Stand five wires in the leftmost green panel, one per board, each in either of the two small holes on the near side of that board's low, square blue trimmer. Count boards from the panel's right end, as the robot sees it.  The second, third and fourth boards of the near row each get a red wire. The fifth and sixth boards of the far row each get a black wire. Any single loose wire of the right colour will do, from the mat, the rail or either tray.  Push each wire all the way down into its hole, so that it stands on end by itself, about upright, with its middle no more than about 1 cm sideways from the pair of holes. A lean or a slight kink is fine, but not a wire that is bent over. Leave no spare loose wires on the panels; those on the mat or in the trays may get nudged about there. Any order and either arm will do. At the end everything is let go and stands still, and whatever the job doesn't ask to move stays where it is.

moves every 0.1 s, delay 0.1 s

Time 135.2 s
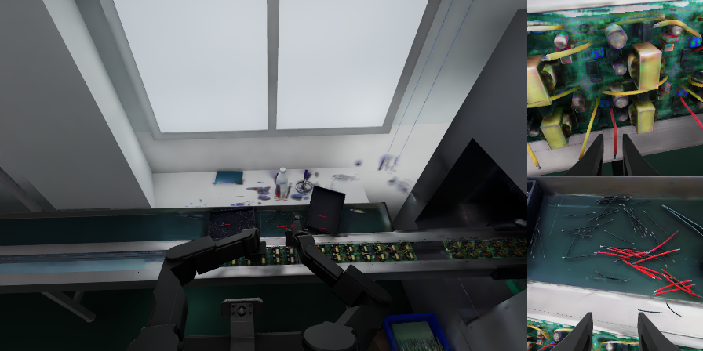C545 R523764418480571567598515513033e586728334 L486779391515598485599484495014e417710363

R498495526489528504500e457503533 L499462514509509491500
R501500526488529504500e455499533 L493460522511515486508
R500505524486529505500 L490455530514520482508
R502506525485529503500 L484450543517518481509
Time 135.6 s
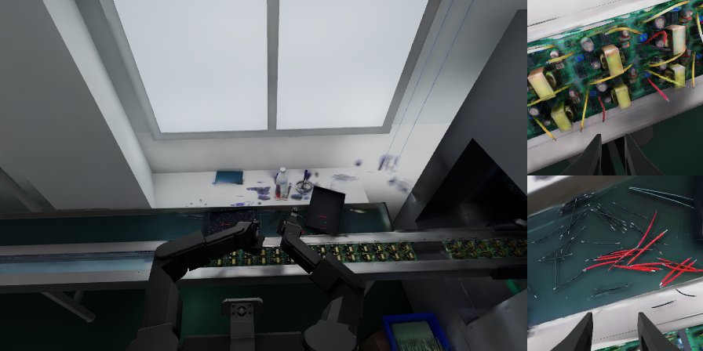C545 R520765425502585552591520464033e566729348 L485766397531595491590468470020e407704363

R505506525486530502500 L483451547517517481505
R505510522485530503500 L482459548516517482507
R505514518484530504500 L480464549515515483505
R507514513485528503500 L480474542513511485506
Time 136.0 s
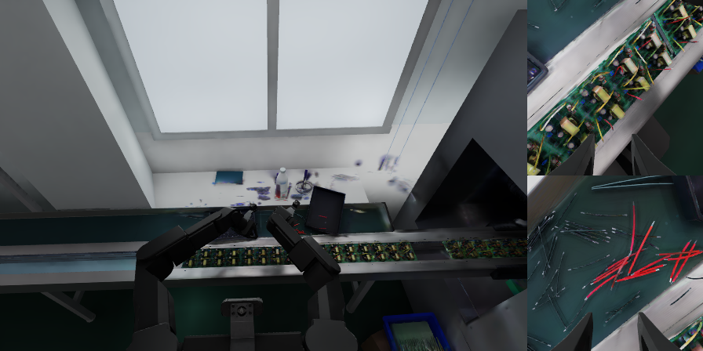C545 R519769434515594531568513428033e546721359 L482751410555583496562456435028e397701360

R507513508486525503500 L484479534511509487500
R507516503490516502500 L489487522508506490500
R505519499493509502500 L493491516506503493500
R506515497496505501500 L497493508503502496500
